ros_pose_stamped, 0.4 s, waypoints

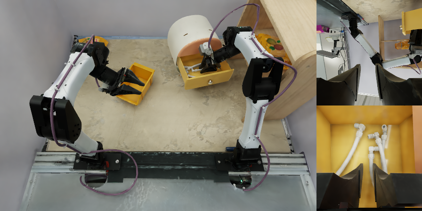R 420 -164 122, -8 80 -60, 97 20 13, 20. L 225 116 253, -16 -76 -63, 97 -25 5, 34. Camera -168 31 879, 46 1 -89, 1 -100 -1
right_pose: {position: {x: 0.4204, y: -0.1636, z: 0.1218}, orientation: {x: -0.541, y: -0.711, z: -0.328, w: 0.307}}
right_gripper: {position: 0.0199}
left_pose: {position: {x: 0.2250, y: 0.1156, z: 0.2535}, orientation: {x: 0.719, y: 0.545, z: -0.326, w: 0.282}}
left_gripper: {position: 0.0338}

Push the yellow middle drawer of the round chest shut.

right_pose: {position: {x: 0.4199, y: -0.1632, z: 0.1242}, orientation: {x: -0.541, y: -0.710, z: -0.329, w: 0.308}}
right_gripper: {position: 0.0202}
left_pose: {position: {x: 0.2249, y: 0.1156, z: 0.2535}, orientation: {x: 0.719, y: 0.545, z: -0.326, w: 0.282}}
left_gripper: {position: 0.0340}
